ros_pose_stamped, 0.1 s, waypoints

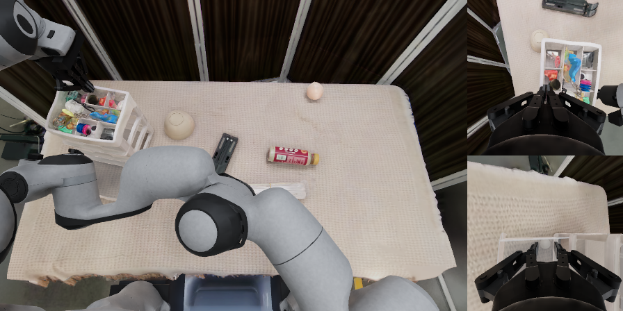R 424 481 38, 44 14 -89, 89 -19 42, 36. L 588 379 255, 1 -13 -99, -98 19 -3, 1. Camera 141 -28 843, 37 -1 -93, -2 -100 0
right_pose: {position: {x: 0.4240, y: 0.4807, z: 0.0382}, orientation: {x: 0.739, y: 0.630, z: 0.220, w: 0.094}}
right_gripper: {position: 0.0360}
left_pose: {position: {x: 0.5882, y: 0.3785, z: 0.2552}, orientation: {x: 0.636, y: -0.769, z: 0.055, w: 0.040}}
left_gripper: {position: 0.0015}

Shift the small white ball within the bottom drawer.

right_pose: {position: {x: 0.4220, y: 0.4807, z: 0.0362}, orientation: {x: 0.738, y: 0.630, z: 0.220, w: 0.099}}
right_gripper: {position: 0.0000}
left_pose: {position: {x: 0.5801, y: 0.3767, z: 0.2274}, orientation: {x: 0.626, y: -0.776, z: 0.048, w: 0.057}}
left_gripper: {position: 0.0000}
